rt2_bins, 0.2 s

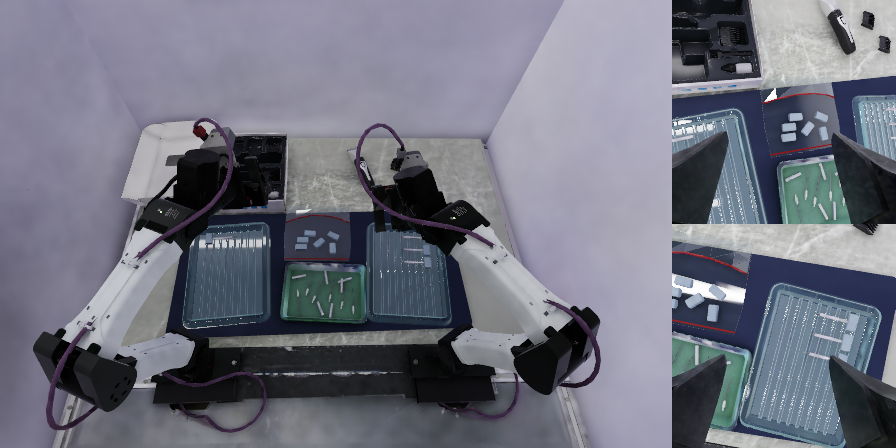R 286 -165 243, 73 13 -67, 18 -98 0, 85. L 324 170 292, 82 -28 -50, -16 -95 27, 85. Camera -177 2 965, 52 -3 -86, -2 -100 3

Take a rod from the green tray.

0 124 131 123 130 133 128 120 133 124 124 136 121 118 119
